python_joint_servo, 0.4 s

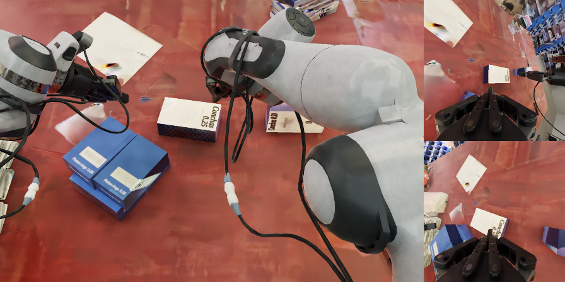R joints 12 31 5 -101 36 147 -21, 697 -38 138, 23 44 -87, 20 -89 -40, 0. L joints -4 21 5 -113 -63 133 48, 663 187 167, 27 -63 -73, -14 -77 62, 0. Camera -13 -47 953, 58 2 -82, 3 -100 0
right.servo_j([0.214, 0.545, 0.089, -1.755, 0.632, 2.563, -0.360])
right.gripper.move(0.000)
left.servo_j([-0.072, 0.364, 0.083, -1.971, -1.096, 2.316, 0.837])
left.gripper.move(0.000)

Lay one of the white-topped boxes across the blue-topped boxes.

right.servo_j([0.273, 0.531, 0.005, -1.818, 0.593, 2.618, -0.149])
left.servo_j([-0.115, 0.615, 0.097, -1.607, -0.867, 2.177, 0.666])
